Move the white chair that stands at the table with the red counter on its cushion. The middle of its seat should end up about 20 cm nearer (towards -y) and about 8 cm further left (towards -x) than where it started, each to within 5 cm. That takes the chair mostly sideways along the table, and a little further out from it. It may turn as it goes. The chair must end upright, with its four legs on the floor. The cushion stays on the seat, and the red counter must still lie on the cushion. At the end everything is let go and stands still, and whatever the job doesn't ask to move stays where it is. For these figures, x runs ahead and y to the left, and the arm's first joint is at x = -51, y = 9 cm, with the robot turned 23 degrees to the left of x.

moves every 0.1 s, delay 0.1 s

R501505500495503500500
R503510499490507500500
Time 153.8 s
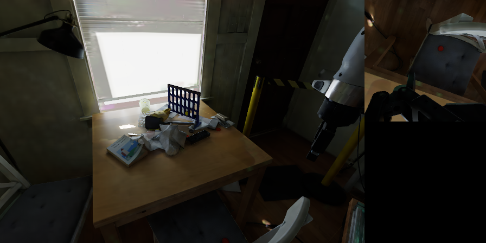C531 R602589348494600501433497426089e695510268

R504517499483511500495
R506521499478515500495
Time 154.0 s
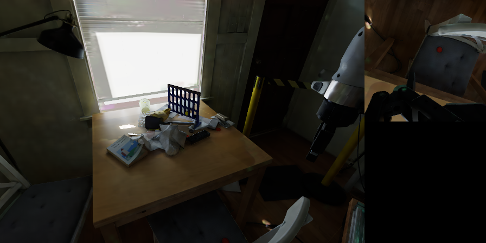C531 R602591348494600497432494427088e694509269

R507522500476517500493
R507521501475518499500
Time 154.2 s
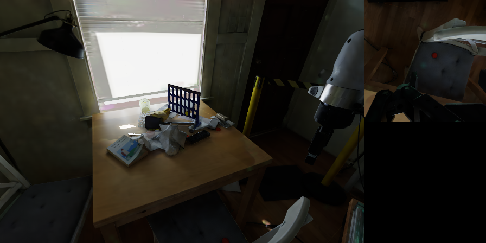C531 R603594347493599487427486433083e692507272

R506520501474518499494
R505519501474517499500
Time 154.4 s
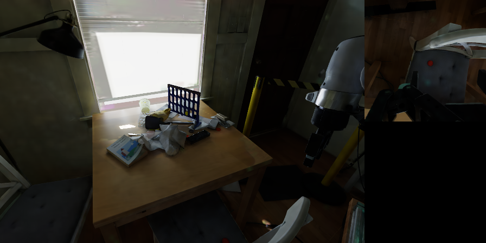C531 R604598347491597476422478441080e688504276

R504519502474517499494
R504519502474517499500
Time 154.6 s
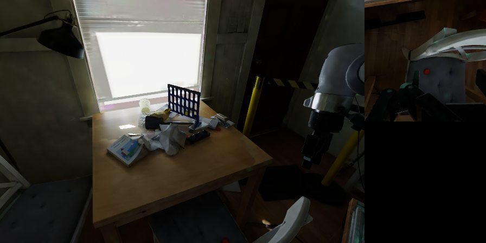C531 R605602346488593466418471451077e684501281

R504519502473517499494
R504519502473517499500
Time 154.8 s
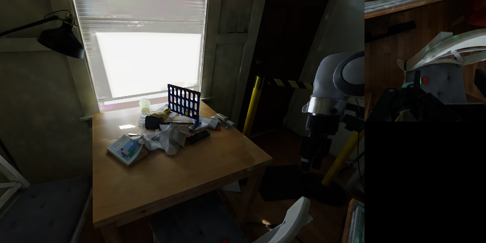C531 R606605346485588456414466462074e680498286

R504519503474516500494
R505519504474516500500
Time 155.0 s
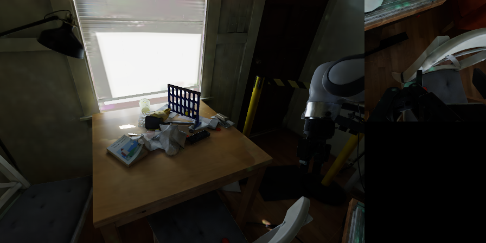C531 R606609345481582446411462475070e676496292

R505520504474516500494
R504520504474516500500
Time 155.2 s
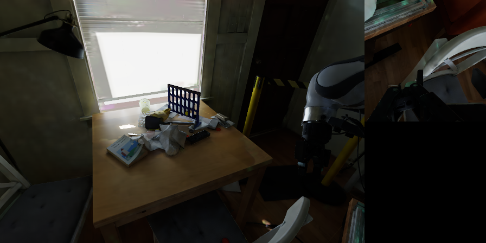C531 R607612345476575438409460487068e671494299

R504520504474516500495
R503521504474516501500
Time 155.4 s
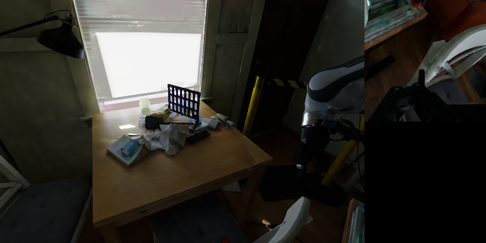C531 R608615345470567432409459500064e666494306

R503521504474516501500
R503522504474516501500
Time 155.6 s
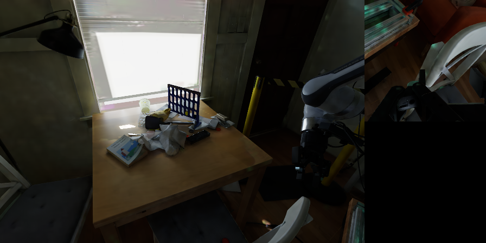C531 R608618344464558427409460512063e660494313

R503522503474516501500
R502522503476515501500
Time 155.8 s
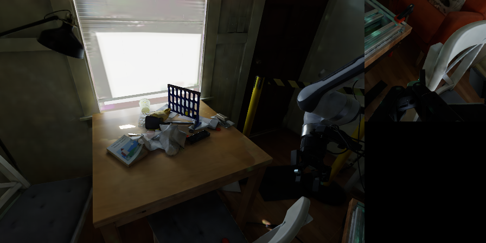C531 R608621343458548423411462525063e654496321

R501516504482511501500
R500514504484510501500
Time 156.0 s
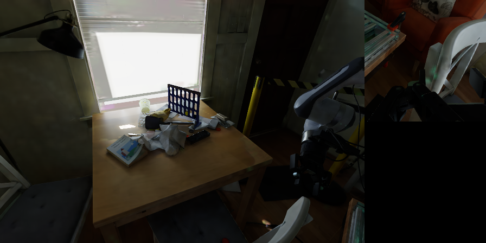C531 R609625343452540422413465535063e649499329

R499510504485510501500
R498507503486510501500
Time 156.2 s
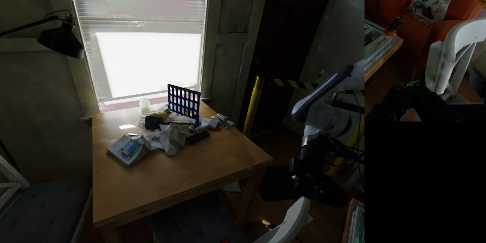C531 R609628342449534421415468541063e645502335

R499506503488509501500
R498505502489508501500
